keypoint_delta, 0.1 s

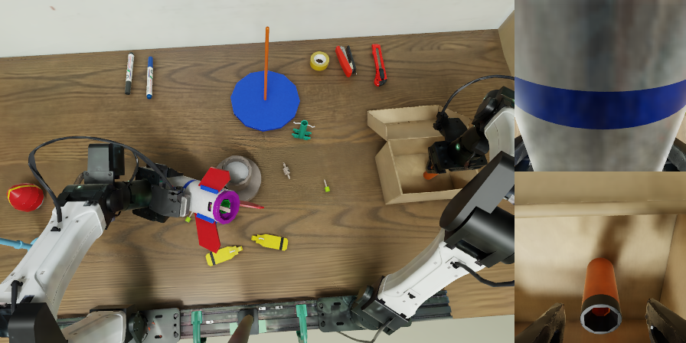R 444 770 290, 0 100 0, 99 0 10, 49. L -190 738 223, 52 79 32, -14 46 -88, 69. Camera 835, 0 94 34, 100 0 0

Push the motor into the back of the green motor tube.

R497503502505499501496499499 L500500500506482535494519464
